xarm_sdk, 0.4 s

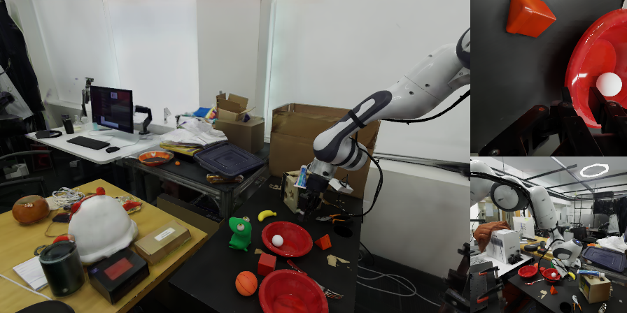R 618 -71 88, 0 42 -91, 0 91 42, 25. Camera 252 594 610, 70 -61 -37, -65 -76 2
arm.set_servo_cartesian([618.1, -70.7, 88.2, 154.9, 0.1, -179.8])
arm.set_gripper_position(241)

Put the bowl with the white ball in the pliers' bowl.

arm.set_servo_cartesian([616.5, -62.1, 67.1, 155.3, -0.3, -179.8])
arm.set_gripper_position(346)
